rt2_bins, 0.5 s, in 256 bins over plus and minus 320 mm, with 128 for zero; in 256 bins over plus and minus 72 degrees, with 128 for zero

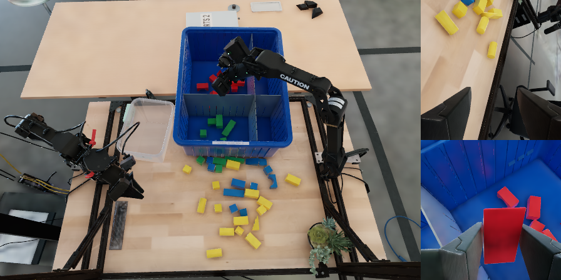R 320 -28 246, 42 51 -75, 80 -60 4, 28. L -127 254 222, -43 -70 -57, -61 -25 76, 41. Camera -334 20 1026, 44 0 -90, -2 -100 -1

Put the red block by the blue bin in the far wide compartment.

0 163 144 87 131 123 129 215 128 128 128 128 128 128 124
